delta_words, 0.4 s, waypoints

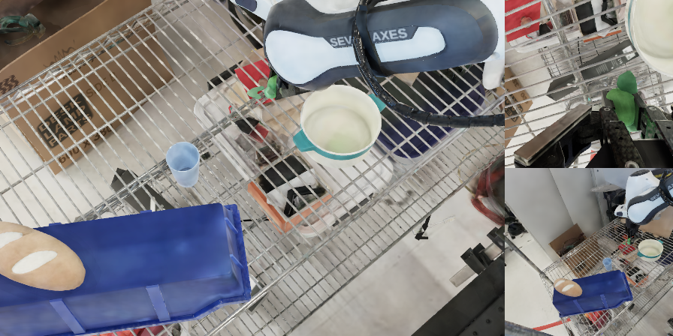R 40 776 521, -10 99 0, 34 4 -94, 22. Camera 864, 0 90 44, 100 0 0

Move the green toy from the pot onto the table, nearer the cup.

R left 88 down 21 away 45 tipaway 8 cw 21 tipleft 7 close 22
